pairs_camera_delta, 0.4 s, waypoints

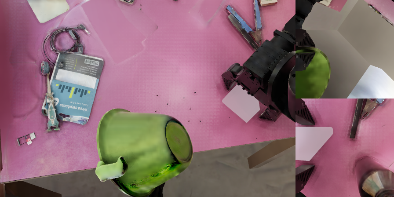R 214 3 1056, 0 26 97, 73 66 -18, 84. L 14 83 879, 13 -97 -19, -70 4 -71, 11. Camera 1026, 0 -25 -97

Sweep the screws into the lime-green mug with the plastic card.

R: position x=+0 y=-1 z=+2 rotation rx=+0.4 ry=-0.3 rz=-0.1 grip=+1 | L: position x=+0 y=+0 z=+0 rotation rx=+0.1 ry=+0.0 rz=+0.0 grip=-11
